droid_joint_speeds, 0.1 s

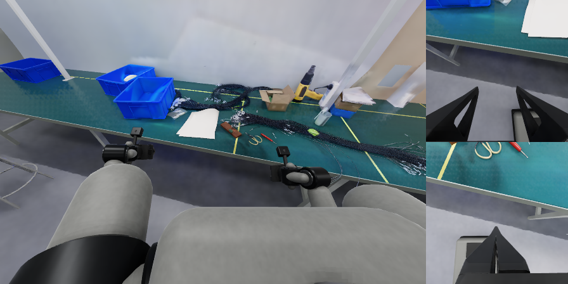R joints 33 24 11 -149 33 74 17, 404 -229 50, 59 -1 -81, 0 -100 1, 0. L joints 16 30 26 -124 15 64 -24, 506 394 75, 67 -1 -74, -3 -100 -1, 71. Torso joints 615. Base. Camera 63 58 601, 69 0 -72, 0 -100 0

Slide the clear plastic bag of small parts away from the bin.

[0.00, 0.00, 0.00, 0.00, 0.00, 0.00, 0.00, 1.00, 0.00, 0.00, 0.00, 0.00, 0.00, 0.00, 0.00, 0.20, 0.000, 0.050, 0.007, -0.02]
